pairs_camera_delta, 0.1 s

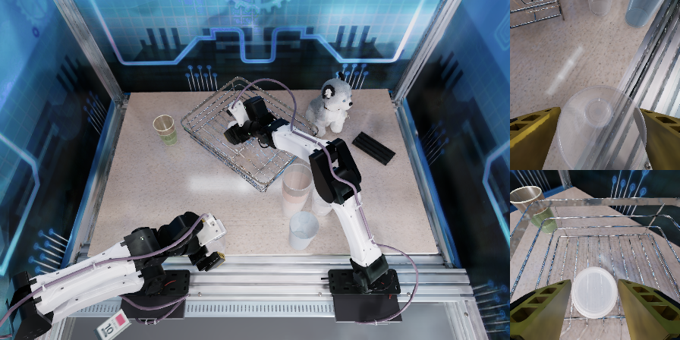R -70 -148 1089, -57 -14 81, 68 -64 37, 59. L -124 212 904, 52 15 84, 51 74 -44, 92. Camera 961, -1 -51 -86

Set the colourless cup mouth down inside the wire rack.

R: position x=-1 y=+3 z=+8 rotation rx=-0.3 ry=-0.1 rz=+0.1 grip=+17 | L: position x=+2 y=+0 z=-2 rotation rx=+0.2 ry=+0.9 rz=+0.1 grip=+1
